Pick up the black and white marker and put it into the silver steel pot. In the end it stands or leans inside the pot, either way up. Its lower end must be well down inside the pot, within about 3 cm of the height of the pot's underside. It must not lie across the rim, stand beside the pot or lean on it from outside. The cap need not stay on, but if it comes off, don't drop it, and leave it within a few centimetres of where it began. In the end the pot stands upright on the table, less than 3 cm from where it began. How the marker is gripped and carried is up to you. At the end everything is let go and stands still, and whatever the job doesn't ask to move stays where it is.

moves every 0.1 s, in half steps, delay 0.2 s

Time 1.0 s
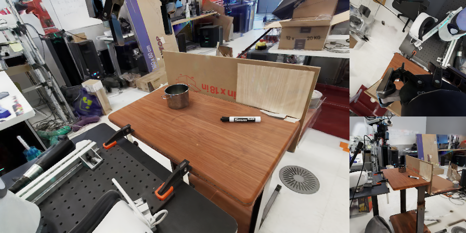C532 R493514325505596474402510516078e401416268

R561542551491458499500
R555534545494464499500
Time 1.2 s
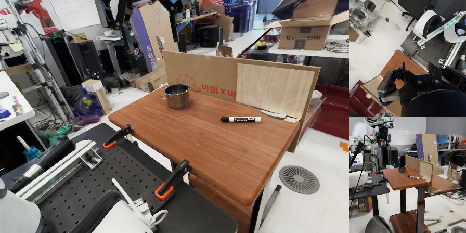C532 R496518328508596473401510506076e405415271

R560540548494460499494
R562544552492456498494
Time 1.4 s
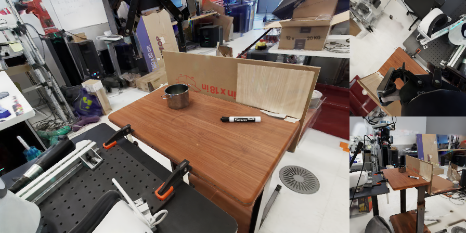C532 R499521331511595472401510497076e408414274

R555534545492462498500
R557540549492462498500
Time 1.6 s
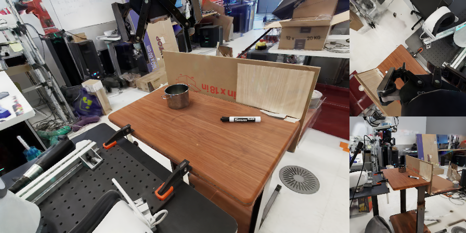C532 R502524335513595472401510487073e412414278

R561544554492458498500
R555538545494464499500
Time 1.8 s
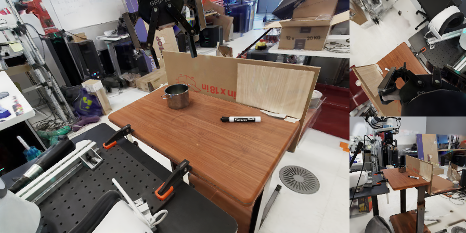C532 R505528338516595472403510478070e415413282

R557544549492460498494
R561548554492456498494
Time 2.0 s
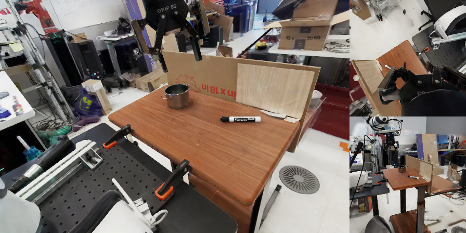C532 R508531341519594473405510469070e419413285

R554540547494462499500
R554546550492460498500
